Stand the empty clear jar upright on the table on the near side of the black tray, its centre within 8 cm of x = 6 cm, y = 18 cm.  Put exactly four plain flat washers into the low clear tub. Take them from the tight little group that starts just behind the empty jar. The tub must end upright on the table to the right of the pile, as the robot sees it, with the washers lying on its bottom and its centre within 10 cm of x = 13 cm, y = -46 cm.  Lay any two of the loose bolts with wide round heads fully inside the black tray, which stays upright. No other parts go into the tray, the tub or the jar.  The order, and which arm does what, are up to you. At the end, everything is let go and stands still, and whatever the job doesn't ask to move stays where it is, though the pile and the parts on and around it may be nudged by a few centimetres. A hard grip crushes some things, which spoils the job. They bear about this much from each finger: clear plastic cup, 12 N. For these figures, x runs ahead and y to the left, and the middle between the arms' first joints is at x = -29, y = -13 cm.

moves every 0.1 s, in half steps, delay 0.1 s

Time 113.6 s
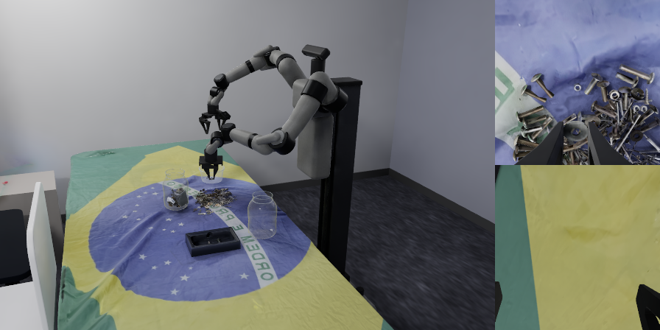C520 R455658813500600501430500429089e529564822 L459685725499598520600500504016e530623666

L486480625511522506500
L486480625511522506500
L490488614511520506500
L492492602509518505500
L493516570505510504500
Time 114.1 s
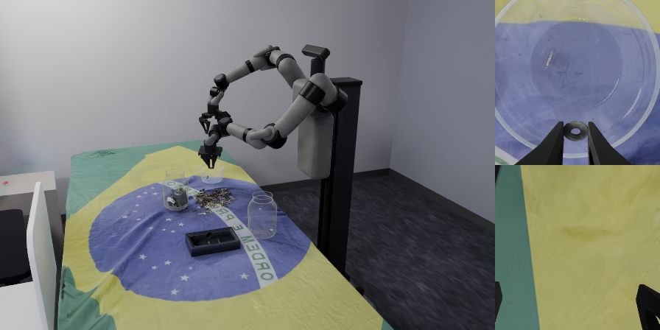C520 R455658813500600501430500429089e529564822 L456683754500596528599504487016e525624683

L495536547
L500550530
L500554523
L498536518
L495516519
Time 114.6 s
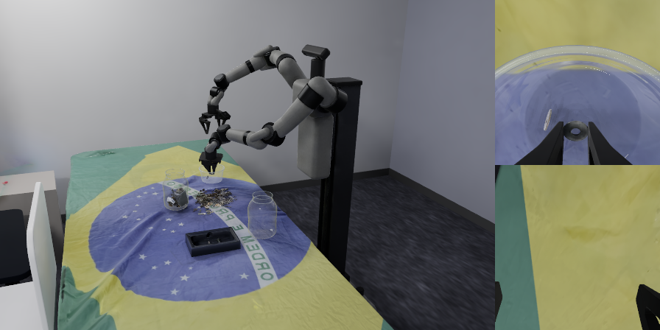C520 R455658813500600501430500429089e529564822 L456696763501596529599504484016e524625694

L491500512
L493492508
L495492502
L495492502
L496494500
L496496500
L496496499
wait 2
